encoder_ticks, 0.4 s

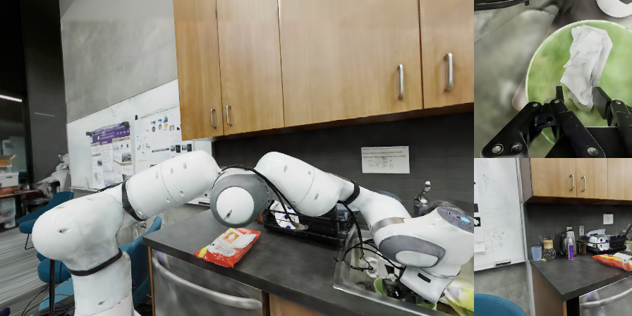R joints -56 68 2 -52 30 118 84, 531 -587 65, 40 26 -88, 45 -89 -6, 43. Camera -175 -526 524, 82 57 -2, 57 -82 -6
1406,2826,2071,1456,2387,3391,2999,43

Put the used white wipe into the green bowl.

1408,2796,2068,1440,2387,3379,3011,58
